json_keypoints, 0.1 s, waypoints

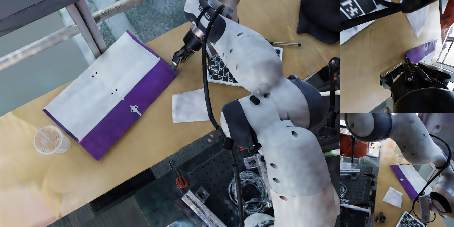R 679 -46 21, -13 68 -72, -24 68 69, 3. Camera 298 184 989, 22 -12 -97, -48 -88 0
{"arm": {"points": [694.5, -128.2, 107.0, 681.7, -53.8, 13.0, 676.3, -38.2, 28.9]}}

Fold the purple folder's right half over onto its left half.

{"arm": {"points": [694.2, -129.3, 107.0, 681.0, -53.4, 14.4, 676.4, -39.9, 28.3]}}
